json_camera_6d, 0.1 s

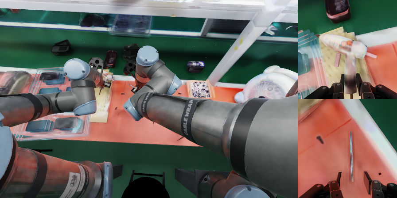R -48 -56 731, -14 31 94, 63 -71 33, 45. L -269 -85 730, -8 5 100, 95 29 7, 26. Camera 673, -2 -43 -90
{"right": {"position": [-0.048, -0.056, 0.731], "rotation": [-0.765, -0.637, 0.095, 0.628, -0.706, 0.328], "gripper": 0.045}, "left": {"position": [-0.269, -0.085, 0.730], "rotation": [0.290, -0.955, 0.069, 0.953, 0.294, 0.066], "gripper": 0.026}}

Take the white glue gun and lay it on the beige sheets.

{"right": {"position": [-0.048, -0.055, 0.735], "rotation": [-0.767, -0.635, 0.095, 0.627, -0.707, 0.328], "gripper": 0.045}, "left": {"position": [-0.270, -0.087, 0.732], "rotation": [0.288, -0.955, 0.067, 0.954, 0.292, 0.068], "gripper": 0.000}}
